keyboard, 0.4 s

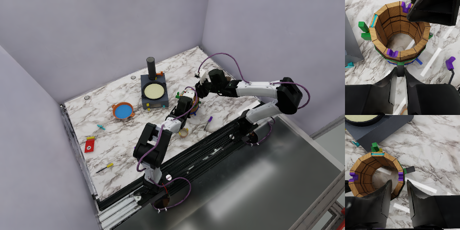R 142 814 685, -71 51 49, 53 -7 84, 34. L 80 849 577, 27 50 82, 95 -1 -30, 14. Camera 940, 0 85 53, 100 0 0

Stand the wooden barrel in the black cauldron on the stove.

R> a8 f5 w6 L> x13
